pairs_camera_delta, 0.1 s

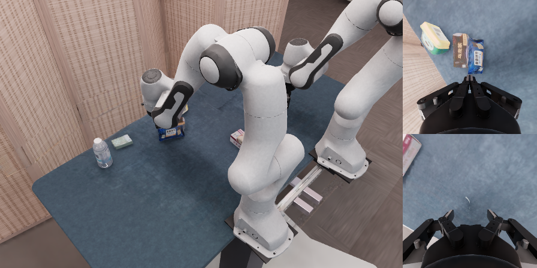R 380 -138 1502, 0 69 73, 12 -72 68, 85. L -189 -44 1391, -6 47 88, 25 86 -45, 1. Camera 1078, 1 -68 -73

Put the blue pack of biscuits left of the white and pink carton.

R: position x=+1 y=+1 z=+0 rotation rx=-0.3 ry=+0.3 rz=+0.1 grip=-1 | L: position x=-4 y=-2 z=+2 rotation rx=-0.4 ry=+0.5 rz=+1.9 grip=-1
